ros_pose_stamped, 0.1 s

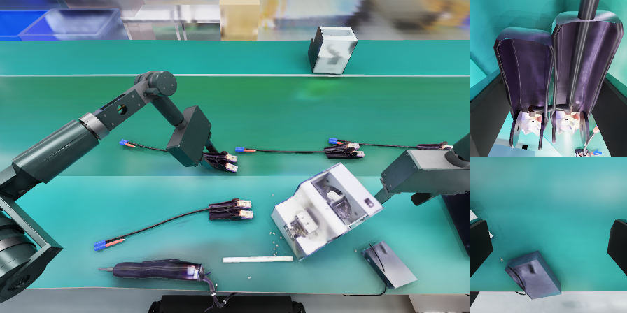R 418 -419 103, -5 1 -100, 0 -100 -1, 80. L 581 39 21, -8 -42 -90, 98 -18 -1, 48. Camera 224 -40 552, 57 1 -82, 1 -100 0
right_pose: {position: {x: 0.4178, y: -0.4188, z: 0.1029}, orientation: {x: -1.000, y: 0.002, z: 0.023, w: 0.003}}
right_gripper: {position: 0.0800}
left_pose: {position: {x: 0.5814, y: 0.0392, z: 0.0206}, orientation: {x: 0.748, y: 0.627, z: -0.171, w: 0.138}}
left_gripper: {position: 0.0484}

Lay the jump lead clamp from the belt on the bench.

right_pose: {position: {x: 0.4177, y: -0.4191, z: 0.1029}, orientation: {x: -1.000, y: 0.002, z: 0.024, w: 0.003}}
left_pose: {position: {x: 0.5721, y: 0.0515, z: 0.0451}, orientation: {x: 0.748, y: 0.627, z: -0.170, w: 0.136}}
left_gripper: {position: 0.0404}
